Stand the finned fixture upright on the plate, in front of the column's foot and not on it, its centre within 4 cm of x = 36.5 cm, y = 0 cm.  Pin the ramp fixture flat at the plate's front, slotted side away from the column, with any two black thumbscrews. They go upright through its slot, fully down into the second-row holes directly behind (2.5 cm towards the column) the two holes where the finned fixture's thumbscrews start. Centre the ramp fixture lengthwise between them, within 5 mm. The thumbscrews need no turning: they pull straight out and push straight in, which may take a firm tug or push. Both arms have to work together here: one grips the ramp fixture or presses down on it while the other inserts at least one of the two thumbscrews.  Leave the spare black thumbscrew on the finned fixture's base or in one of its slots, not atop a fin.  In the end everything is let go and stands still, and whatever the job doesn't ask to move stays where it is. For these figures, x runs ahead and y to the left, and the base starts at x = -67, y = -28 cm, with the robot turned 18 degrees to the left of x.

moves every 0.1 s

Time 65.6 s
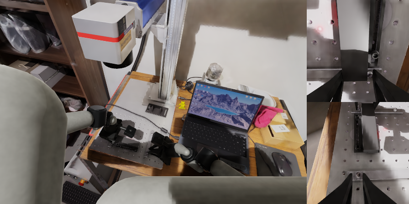C545 R497659332419555523525498597014e586598256 L455662349497600498476497403040e422557287

R491488501500500504500 L504480501
R490488501501500504500 L504475502
R490488501501499504500 L499478503
R493492500500500503500 L499488500501491499500
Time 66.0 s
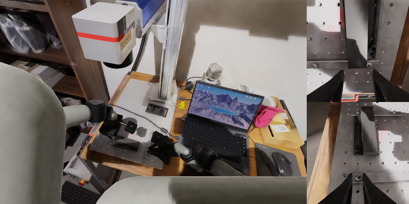C545 R496657333419553523526498597014e586598256 L456654349498600498477498403040e420553286

R495494500 L500495498502483498500
R496496500 L502499498503475497500
R498499499 L503498498504471496500
L503498497504469496500
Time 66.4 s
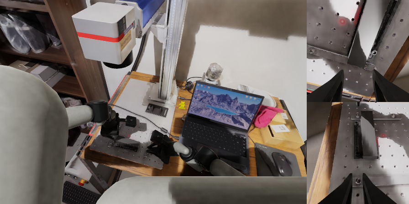C545 R495656333418552523526498597014e586598256 L456653349502600502513502401040e419555284

L502499496504469496500
L503500495504469496500
L505500495503470496500
L506501494502470496500
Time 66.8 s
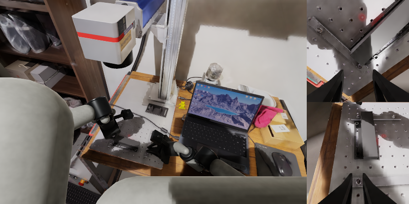C545 R495656333418552523526499597014e586598256 L455651348503599510556506417040e419564279

L506501494503469496500
L509502492504470494491
L509506488504470494491
L510509485509475491492
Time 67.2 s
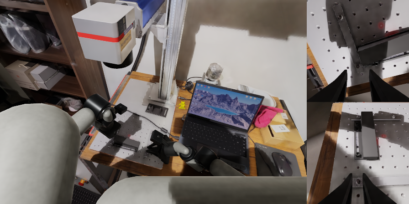C545 R495656333418552523526499597014e586598256 L455649349502598519583509445030e425582271

L513509485515481488500
L509512482521489487500e513528430
L505513482526494488500
L503513479527496490500
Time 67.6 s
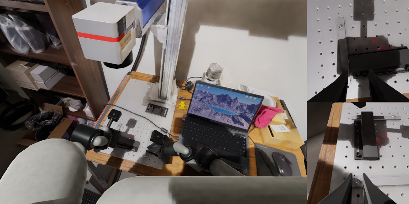C545 R495656333418552523526499597014e586598256 L459651345515583554593506465028e432595243

L502513478526496490500
L503513481525496490500
L502514484525497491500e514497460
L502517491516497493500e508499484
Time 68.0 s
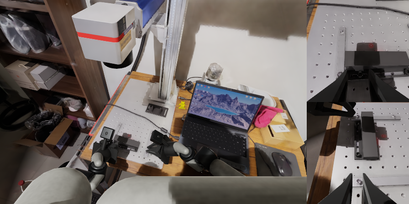C545 R495656333418552523526499597014e586598256 L459654341521557580595505471028e437595223

L502518498508498497500
L501511508505499499500
L499508512503499500500
L500504508
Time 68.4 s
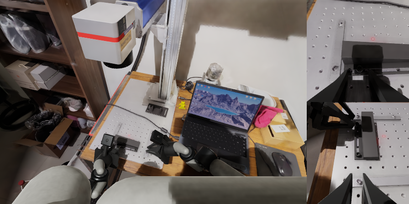C545 R495656333418552523526499597014e586598256 L459662341521552583596504473028e439596224

L501500504e497500505
L500498503e496499503
L500498503
L499499502
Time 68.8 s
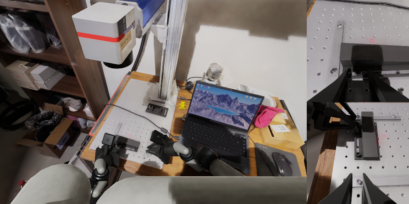C545 R495656333418552523526499597014e586598256 L460661341522551583596504473028e438597225

hold
hold
L500501501500500500493
L500503501499500500493
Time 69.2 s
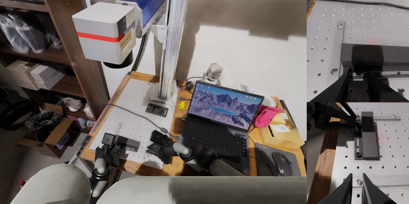C545 R495656333418552523526499597014e586598256 L460661342521551583596504473025e438597225

L500503502500500500500
L501503503501501499500
L501502502
L502501501e496499503
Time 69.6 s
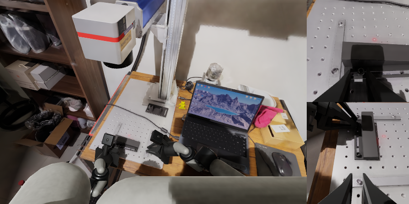C545 R495656333418552523526499597014e586598256 L460663342522550584596504473021e438597226

L502500501e496499503
hold
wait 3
L500500501
L500500502499499501500
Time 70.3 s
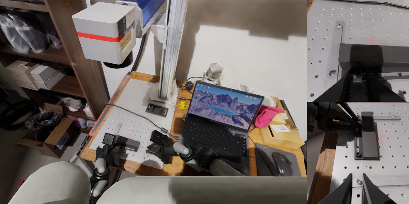C545 R495656333418552523526499597014e586598256 L460663342523550584596503472021e438597227

L500499503500499500500
L502500502
L503501501
L503501500
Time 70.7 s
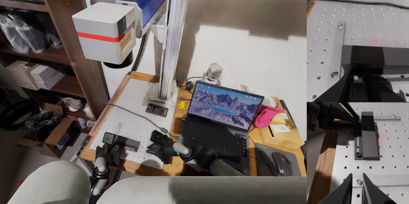C545 R495656333418552523526499597014e586598256 L460662343521550584596504473021e437597227

L502501500500501500492
L502500500500501500492
L502500500500501500489
L502500500500501499492
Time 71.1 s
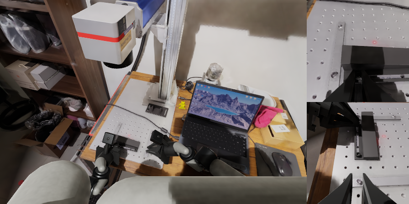C545 R495656333418552523526499597014e586598256 L460662343522550584596504473008e437597227

L502500500500501499494
L501500500500500500495
L500500500500500500495
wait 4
L496500500502500501493
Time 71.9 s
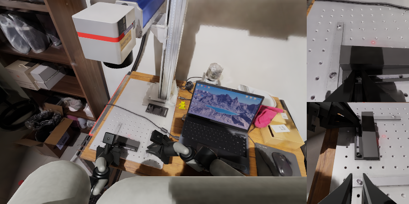C545 R495656333418552523526499597014e586598256 L460662343522550584596504472008e437597227

L493500499504499501493
L493502499505500500493
L493503498506501500493
L494502500504501500493
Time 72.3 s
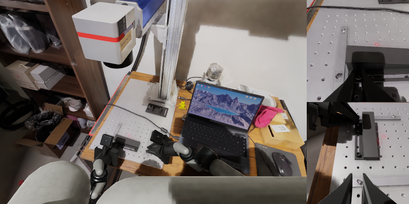C545 R495656333418552523526499597014e586598256 L458662344523543587596506472008e438597227

L495501501
L498502500e494498504
L498505497e493497503
L499505497499500501493
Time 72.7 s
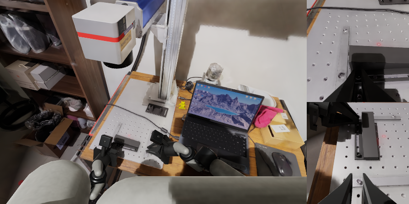C545 R495656333418552523526499597014e586598256 L457662344523542588596506472008e437597228

L498505497
L499504497
L499504497
L499504497
L499503498
L499503498
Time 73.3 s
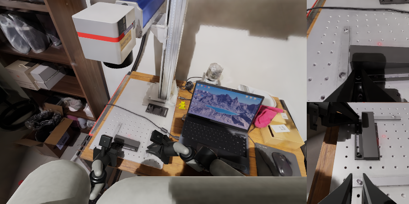C545 R495656333418552523526499597014e586598256 L457662344523542588596507472008e436596228

L499503498
L500503498
L500503498
L500503498
L500503498
L500503498
L500503498
L500503499
L500503498
L500504498
L501505498
L502506497498499500493
L502507496
L502507494
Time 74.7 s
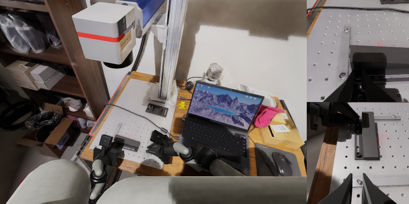C545 R495656333418552523526499597014e586598256 L457662344522542588596507473008e436596228

L502507493
L502508493496500499493
L502508494494500499493e493496502
L502507495493500499493e492496503
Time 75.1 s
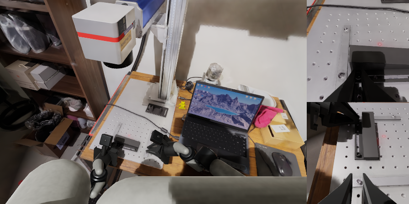C545 R495656333418552523526499597014e586598256 L457662344522544587596505473008e436596229

L501508495493501500493
L501508495493501500493
L501505496493501500493
L501505497495500500493
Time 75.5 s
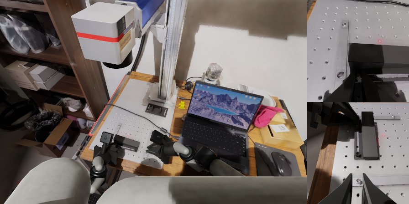C545 R495656333418552523526499597014e586598256 L457663344522551583596504472008e433595230

L501505497
L502505497
L502505497
L502505497
L501505497
L501505496
L501505497
L502505497
L501505497
L501505496
L501505496
L501505496
L501505497
L502505497
L499500500499499500514
L497495503499499501509
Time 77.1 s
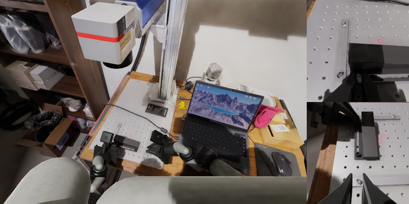C545 R495656333418552523526499597014e586598256 L457663344521553582596504473013e433595231

L497496503499499501507
L499496503
L498493498
L497491493
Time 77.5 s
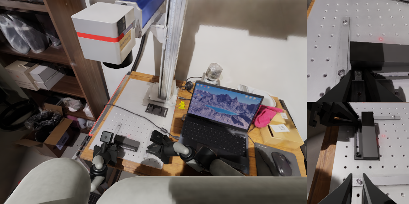C545 R495656333418552523526499597014e586598256 L457663344520555581596504473016e433594230

L498484486503500499500
L500475484505501499500
L502472486506502499500
L503476487506502498500
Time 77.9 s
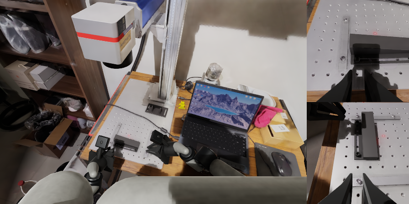C545 R495656333418552523526499597014e586598256 L456659336521554581596504473016e430590223

L502483494504501498500
L503489501503501499500
L502490507504501499500
L501489508504501500500
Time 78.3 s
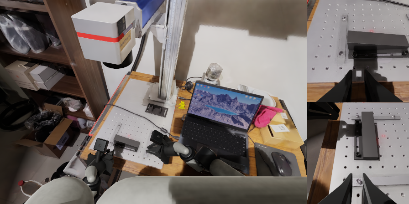C545 R495656333418552523526499597014e586598256 L456657332522553582596502472016e429588220

L502488508504501500500
L501489508504500499500
L501491507503500499500
L500495505
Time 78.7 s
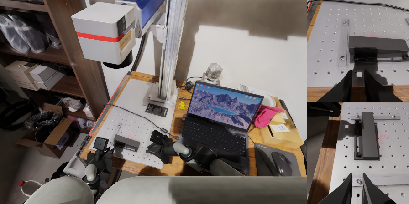C545 R495656333418552523526499597014e586598256 L456655334522552583596503472016e429588220

L501497503
hold
hold
hold
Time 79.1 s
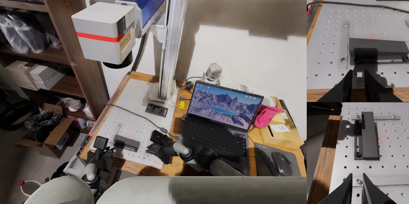C545 R495656333418552523526499597014e586598256 L456655334522551583596503472016e429588220

hold
hold
hold
hold
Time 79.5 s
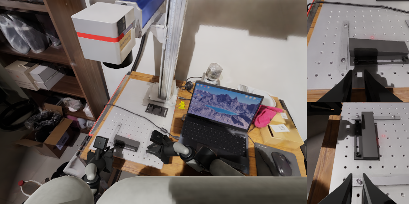C545 R495656333418552523526499597014e586598256 L456655334522551583596503472016e429588220

hold
hold
hold
hold
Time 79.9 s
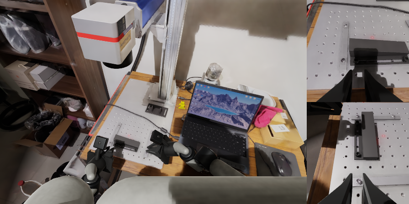C545 R495656333418552523526499597014e586598256 L456654334522551583596503472016e429588220

done
